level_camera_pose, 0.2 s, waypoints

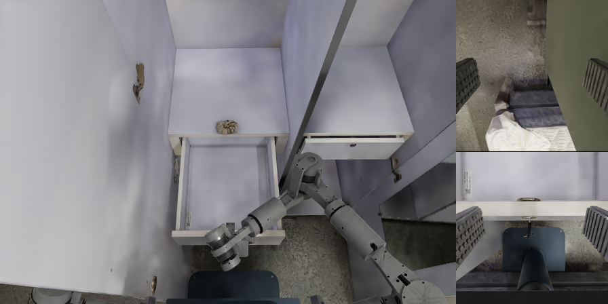R -7 1049 228, 0 92 40, 100 0 0, 80. L -423 1096 363, 2 100 1, 100 -2 -3, 81. Camera 1111, -1 89 46, 100 1 0
R498762307500592540600500500080 L394774341502600501600498497081

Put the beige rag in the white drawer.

R494762309498593537600505494080
